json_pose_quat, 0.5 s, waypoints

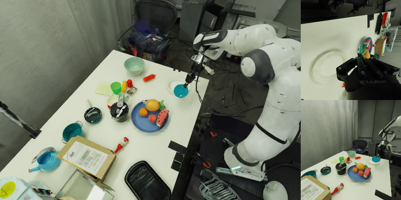R 434 -277 134, 20 68 -71, 21 68 70, 4. Camera 349 433 955, 25 -51 -83, -90 -44 0
{"arm": {"position": [0.434, -0.277, 0.134], "rotation": [0.051, 0.137, 0.915, 0.377], "gripper": 0.004}}

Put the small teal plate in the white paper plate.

{"arm": {"position": [0.484, -0.391, 0.089], "rotation": [0.039, 0.087, 0.916, 0.390], "gripper": 0.000}}
